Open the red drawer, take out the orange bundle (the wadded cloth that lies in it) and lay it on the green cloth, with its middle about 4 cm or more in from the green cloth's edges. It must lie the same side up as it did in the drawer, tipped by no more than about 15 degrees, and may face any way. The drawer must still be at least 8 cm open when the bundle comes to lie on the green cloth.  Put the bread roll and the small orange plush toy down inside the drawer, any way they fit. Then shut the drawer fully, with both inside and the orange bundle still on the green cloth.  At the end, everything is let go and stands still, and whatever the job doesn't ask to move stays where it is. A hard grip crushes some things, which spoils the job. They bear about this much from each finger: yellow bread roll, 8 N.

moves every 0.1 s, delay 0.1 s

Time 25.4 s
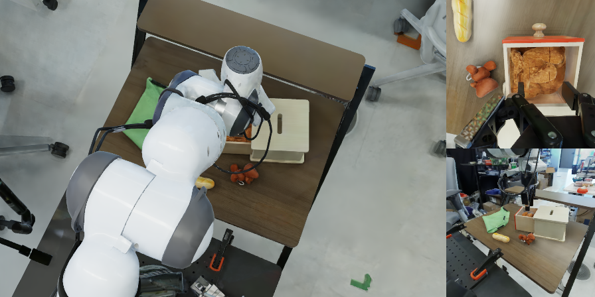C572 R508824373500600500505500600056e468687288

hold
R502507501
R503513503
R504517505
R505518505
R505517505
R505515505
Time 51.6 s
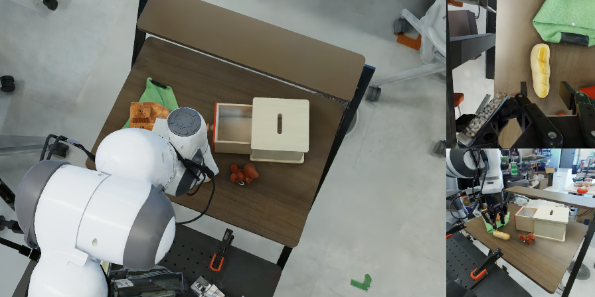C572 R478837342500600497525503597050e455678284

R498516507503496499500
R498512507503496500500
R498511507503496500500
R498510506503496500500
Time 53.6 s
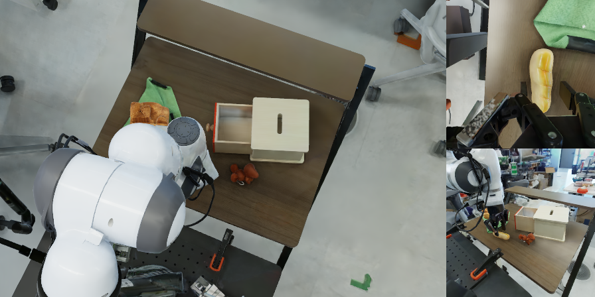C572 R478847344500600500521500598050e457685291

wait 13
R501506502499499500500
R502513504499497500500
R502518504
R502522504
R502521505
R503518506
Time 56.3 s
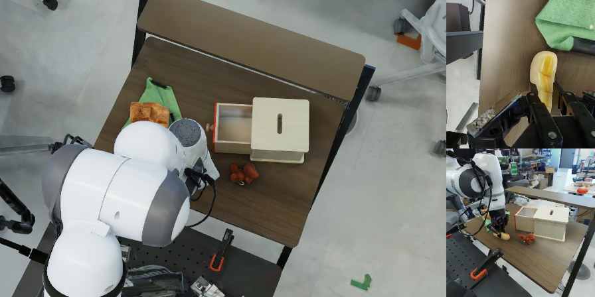C572 R478851344500600500519500598026e459689293

hold
R499498500
R499498500
R500498499
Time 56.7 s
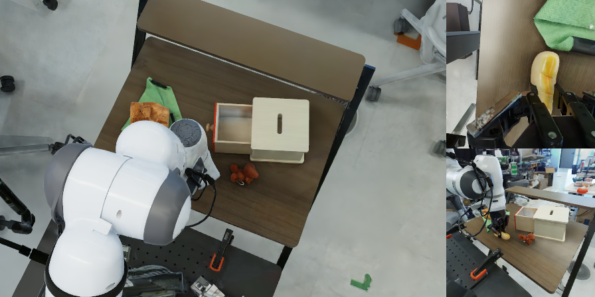C572 R478853345500600500518500598026e459690294

R500492499
R500487499
R500481499
R499477498
R499479496
R497483492
R496488490497500501500
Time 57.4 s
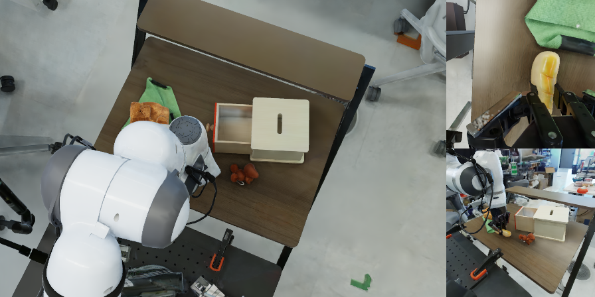C572 R479849347501600502518498598026e459688293

R496491489497500501500
R496492489497500501500
R497492490497500501500
R497492492
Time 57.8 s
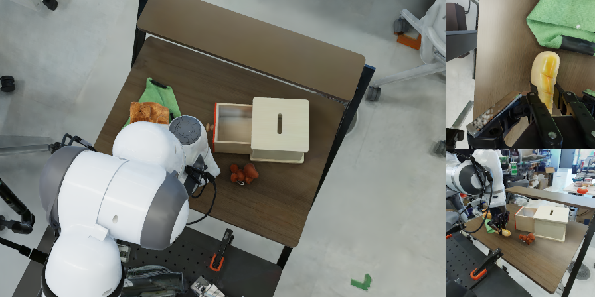C572 R479848346501600501518498598026e458687292

R498493495
R499496497
hold
hold
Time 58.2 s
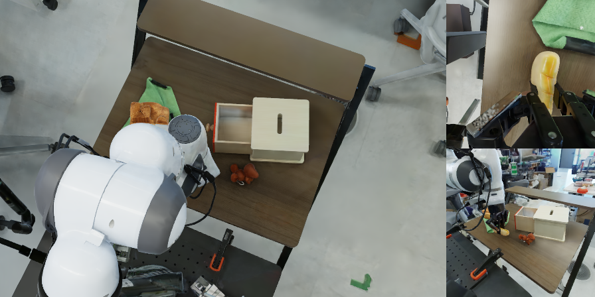C572 R478846345500600500518500598026e458685290

R501502501
R501502501
R501502502
R501502502
R501502502
R501502502
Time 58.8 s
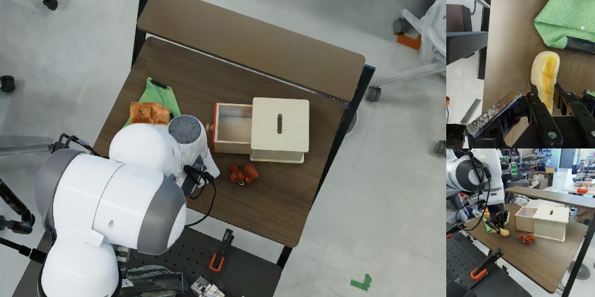C572 R478846344500600500518500598026e458684290

R501502502
R501502502
R501502502
R501502502
R501502502
R501502501
R501502501
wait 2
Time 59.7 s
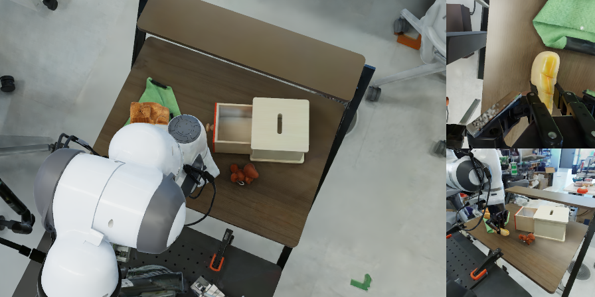C572 R478846345500600500518500598026e458685290

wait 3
R500488500
R500476500
R500455500
R499436498
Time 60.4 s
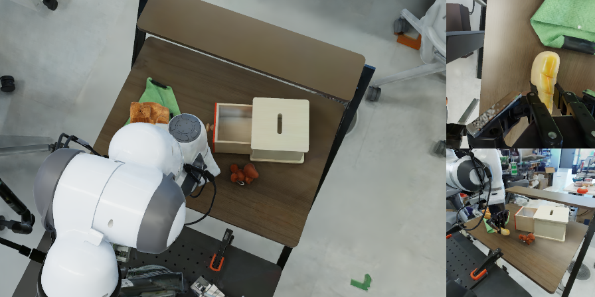C572 R479845346500600500518500598026e457684290

R505430502499505500500
R510431505499509501500
R518448512499517501500
R523466519499522501500
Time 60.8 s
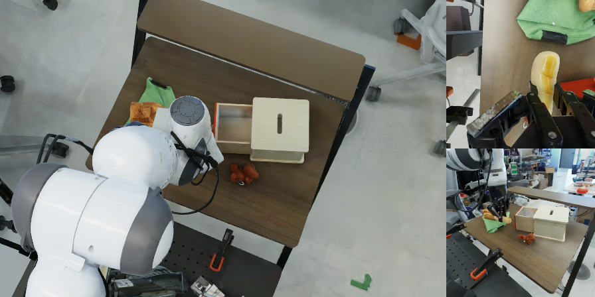C572 R482829350500600500523500597026e454676282

R528482526499525500500
R531493531499527500500
R524499525499521500500
R525503528499521500500
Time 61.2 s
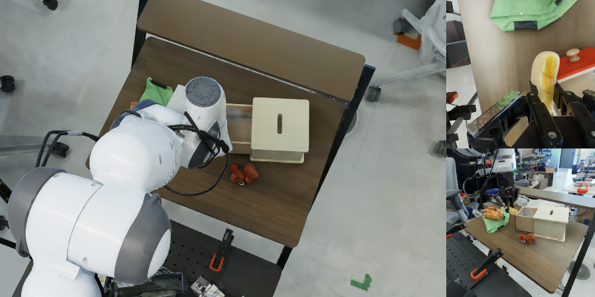C572 R490821357500600501544499590026e454674281

R525504528498521500500
R522503525498519500500
R522503525498518500500
R520503522499516500500
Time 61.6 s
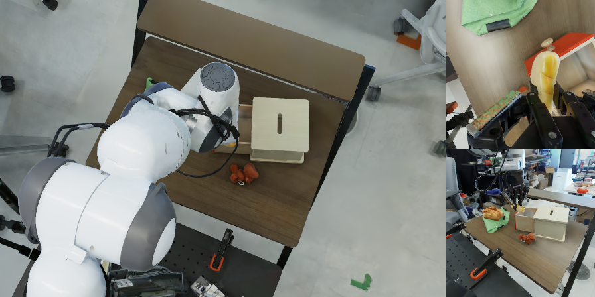C572 R496821364500600501559499580026e455678285

R519503520499515500500
R517502516499513500500
R514502513498511500500
R511502510498510501500
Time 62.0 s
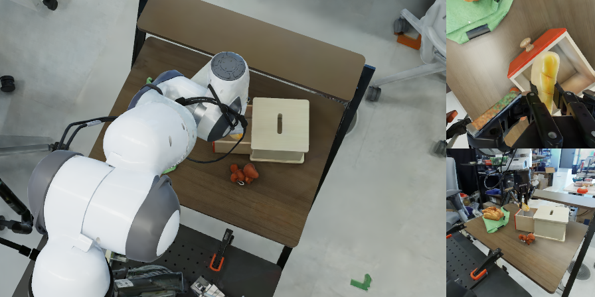C572 R501821370500600501569499572026e456682288

R509502509498509501500
R508502508499508500500
R509502507499508500500
R508502506499508500500
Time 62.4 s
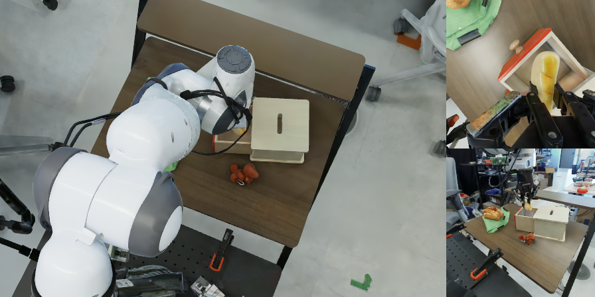C572 R504821373500600501573499568026e457684290

R507502504498507500500
R505502502498505500500
R503502501498504500500
R502501499499503500500
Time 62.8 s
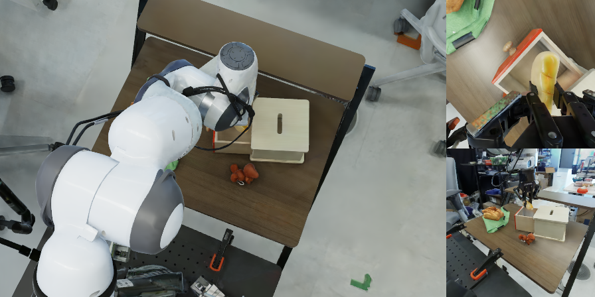C572 R505821375500600501576499565026e457686291

R501501498
R502501498
R501501498
hold
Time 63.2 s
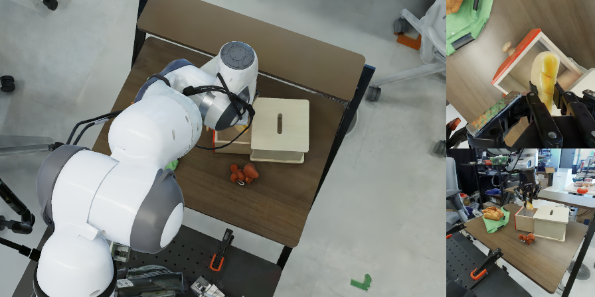C572 R506821375500600500577500564026e457686292

hold
hold
hold
hold
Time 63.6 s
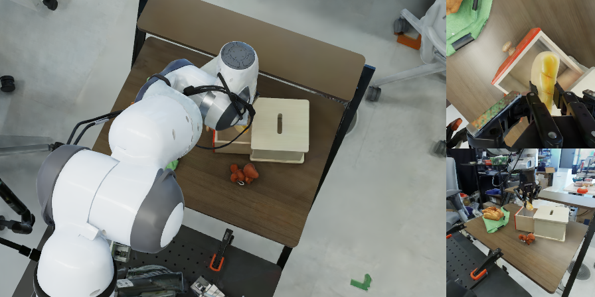C572 R506821375500600500578500563026e457686292

R501509500
R501519500499499500500
R501529500
R501535502
R502528504
R502525506503497500500
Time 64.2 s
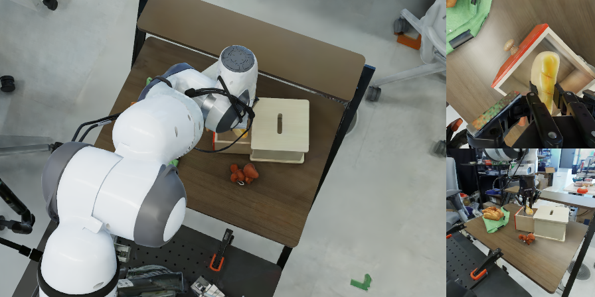C572 R505828373500600497578502563026e458690294

R502522507504496500500
R502516507504495501500
R502512507504489501500
R502509507504482501500
